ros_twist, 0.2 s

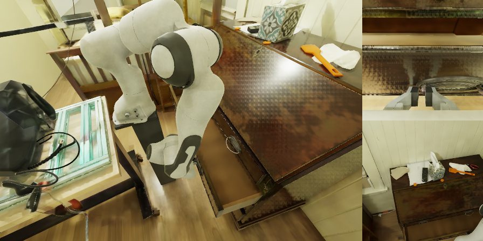R 193 -244 -210, 72 -2 -69, -3 -100 -1, 10. Camera 69 -627 528, 14 68 -72, 95 -29 -9

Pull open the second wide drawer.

twist: {linear: {x: -0.118, y: 0.002, z: 0.000}, angular: {x: -0.01, y: 0.11, z: 0.00}}
gripper: {position: 0.000}
